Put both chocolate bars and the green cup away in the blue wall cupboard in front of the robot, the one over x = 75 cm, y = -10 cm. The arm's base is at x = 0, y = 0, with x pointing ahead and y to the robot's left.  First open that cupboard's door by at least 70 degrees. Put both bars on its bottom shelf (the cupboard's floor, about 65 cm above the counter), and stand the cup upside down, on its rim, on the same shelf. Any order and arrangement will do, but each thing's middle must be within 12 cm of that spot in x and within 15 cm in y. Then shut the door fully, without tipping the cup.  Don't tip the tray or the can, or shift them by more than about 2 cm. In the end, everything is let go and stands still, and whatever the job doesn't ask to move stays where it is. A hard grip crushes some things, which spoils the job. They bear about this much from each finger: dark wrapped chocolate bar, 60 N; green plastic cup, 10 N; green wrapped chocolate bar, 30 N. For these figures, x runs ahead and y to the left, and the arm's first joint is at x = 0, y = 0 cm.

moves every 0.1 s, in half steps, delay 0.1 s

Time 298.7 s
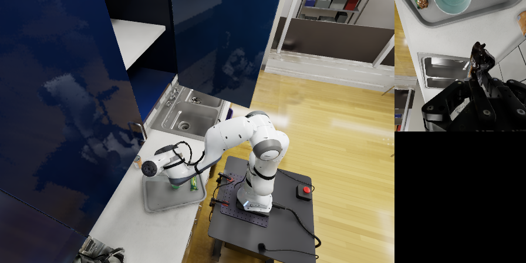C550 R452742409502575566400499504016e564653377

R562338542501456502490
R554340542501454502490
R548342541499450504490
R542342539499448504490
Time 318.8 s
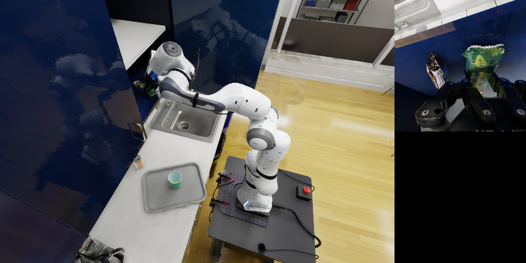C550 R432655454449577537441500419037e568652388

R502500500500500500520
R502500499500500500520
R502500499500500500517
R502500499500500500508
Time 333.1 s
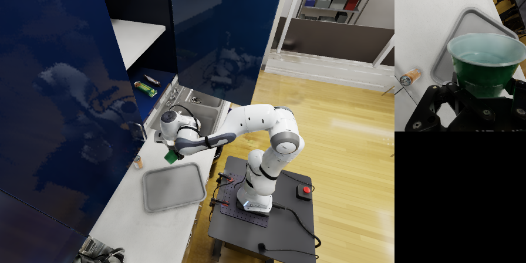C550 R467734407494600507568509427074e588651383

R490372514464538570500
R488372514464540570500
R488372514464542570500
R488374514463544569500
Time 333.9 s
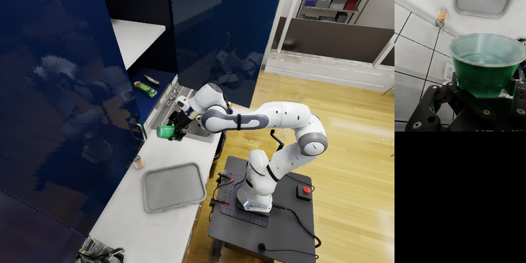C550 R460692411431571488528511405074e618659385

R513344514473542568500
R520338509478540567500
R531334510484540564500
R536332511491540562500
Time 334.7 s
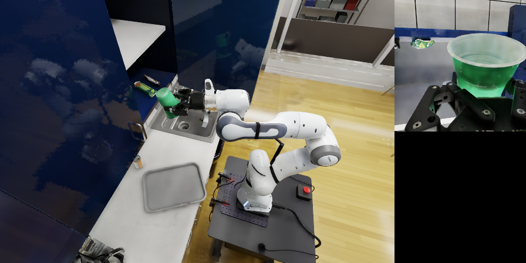C550 R464642413402514511489503401074e630665378

R336472571501524531500
R309494573502520525500
R322498563503516521500
R343494554503512519500
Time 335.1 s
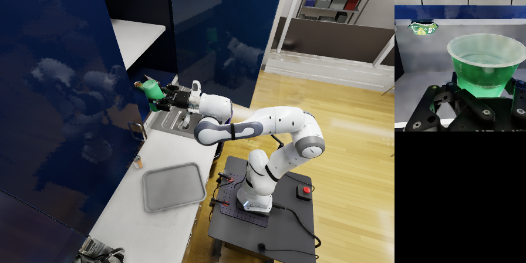C550 R444637421403497524476500403074e608655382

R385486540504510517500
R421484530504506516500
R450486521503504513500
R468492515502502511500
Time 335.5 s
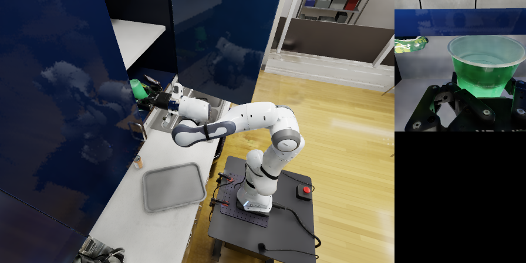C550 R427640426404493528472501404074e587651386

R477496511502502511500
R481500510502502509500
R486496507502500509500
R491492504502500509500
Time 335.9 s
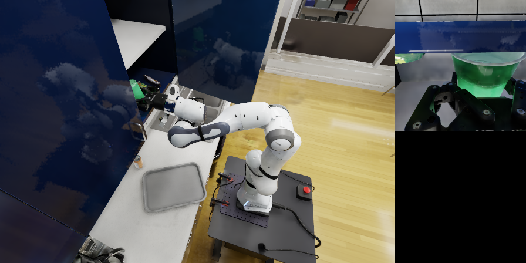C550 R423642428405492529471500404074e582651386

R495490503500500508500
R498488501501500506500
R500486502501500506500
R500486502501500506500
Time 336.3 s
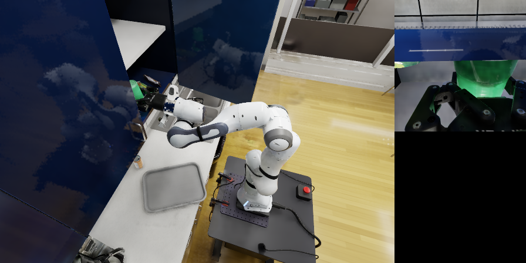C550 R422642428405491529471500404074e581651386

R500488502501500506500
R500494502
hold
hold
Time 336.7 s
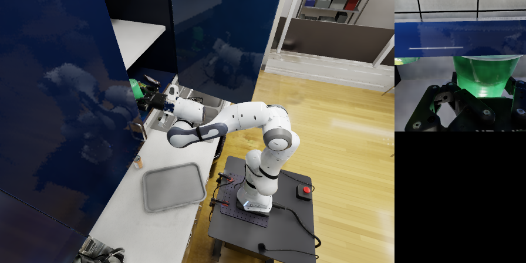C550 R422641428405489529471500404074e580651386

hold
hold
hold
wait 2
R500500500500500500514
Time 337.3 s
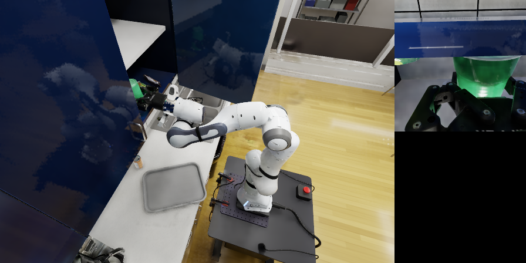C550 R422641428405488529471500404074e580651386

R500500500500500500514
R500500500500500500511
hold
hold
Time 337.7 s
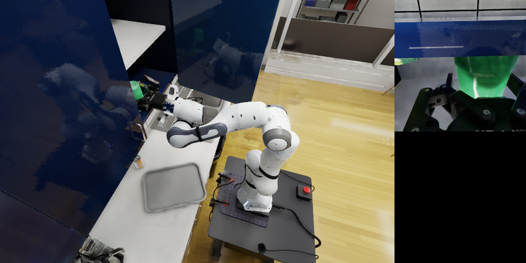C550 R422641428405488529471500404088e580651386

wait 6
R516500496
R529498491
R558498481
R587500474
R611504467
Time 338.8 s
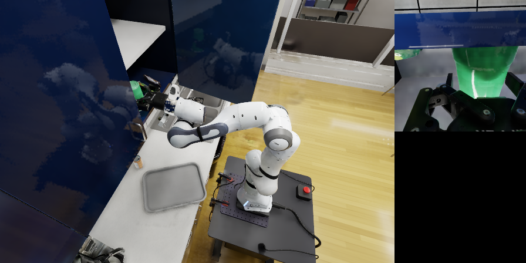C550 R425639427405487529471498404088e582651386

R626506465502500492500
R641506460502500484500
R650508459499500477500
R658508452498498467500
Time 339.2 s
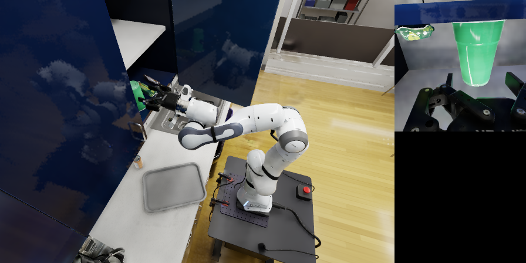C550 R439636424405488530470496405088e597652383

R665506450497498462500
R652510453499498463500
R636518457500498467500
R590530469500500475500
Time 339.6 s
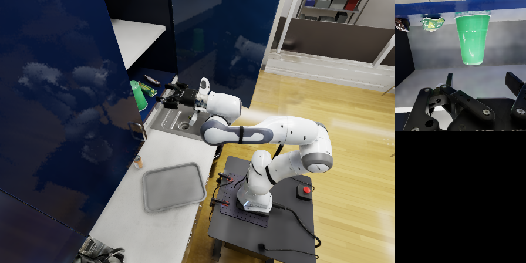C550 R457632419404500529471496404088e617659368

R550538479500500484500
R519540488498500489500e520520476
R504540493498500491500
R499534494498500491500
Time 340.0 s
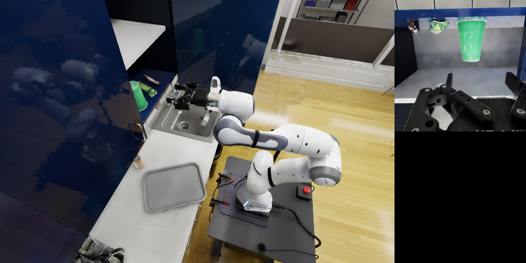C550 R468632416405507529471499404088e626666358

R499528494500500492500
R501520494499500494500
R503512495
R505506497
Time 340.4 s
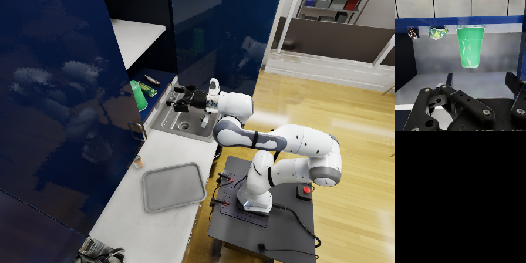C550 R468635416405510529471499404088e626666357

R504502499
hold
hold
hold
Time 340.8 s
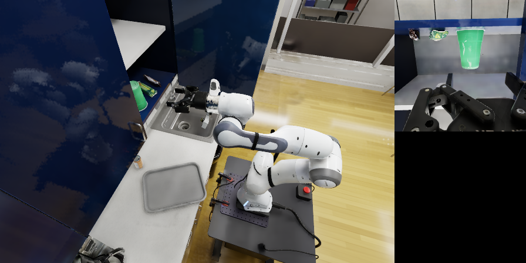C550 R468636415405510529471500404088e626667356

hold
hold
R529498493499500494460
R557498485497500487460
R606496472493500478460
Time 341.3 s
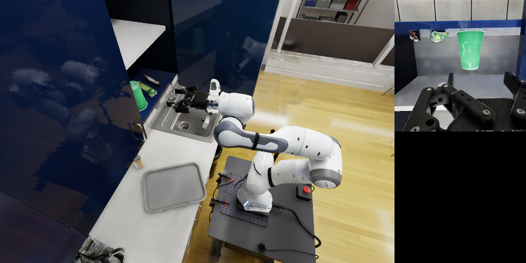C550 R469637415405513529471500404080e627669354

R645490461491500471460
R675484458491498469460
R689482460491496469460
R690482470492492473460
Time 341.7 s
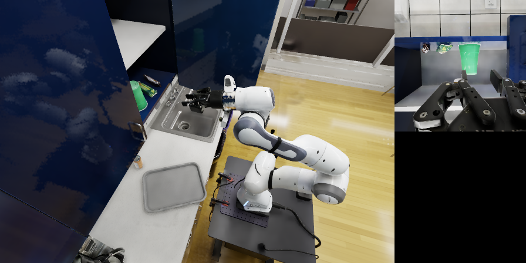C550 R489637410409530528470500404040e635680344

R684484481493490478465
R679482492494486482475
R673482499496482484485
R672480503497478485495
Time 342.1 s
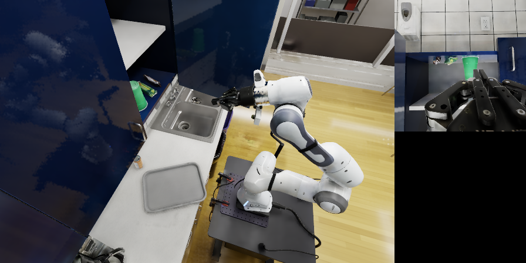C550 R519637408413543525472499404003e643694340

R670476503499474485500
R668474504501472486500
R665472505501470486500
R657470524503468486500
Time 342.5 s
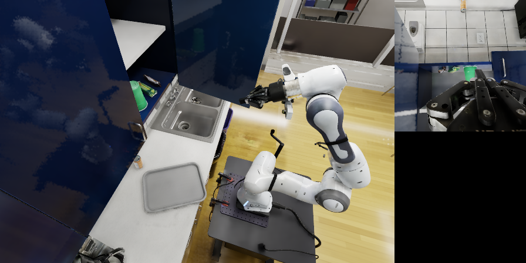C550 R547637408416551518478498403001e648700343

R648468544503466488500
R621466577504464493500
R594466603505462495500
R561464628504460499500e509436650
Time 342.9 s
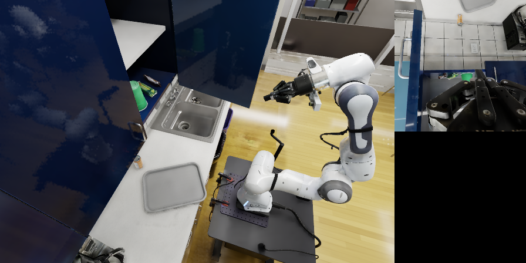C550 R572636414417555509488497401001e653700353

R540464641506458499500e498430660
R524462648506458501500
R515462650508460502500
R487462637507464504500
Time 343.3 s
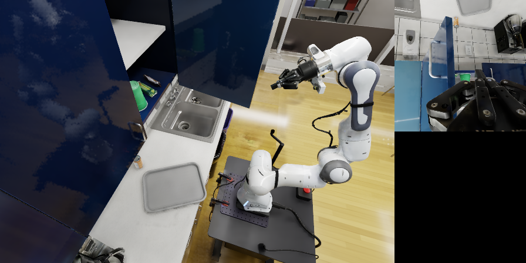C550 R583636434416555495503496400001e655695372

R460462622509468504500
R425464595510474502500
R403466575512480503500
R390468553512484501500
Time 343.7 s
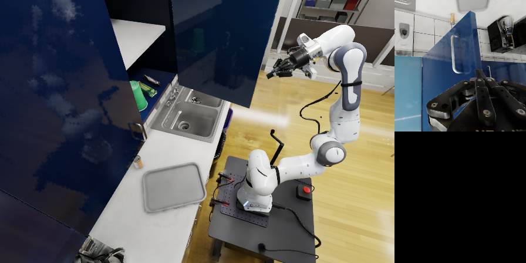C550 R579634450417553484515495401001e652690389

R384468546512490503500
R397470516511494505500
R412474489511498507500
R420478456510502509500
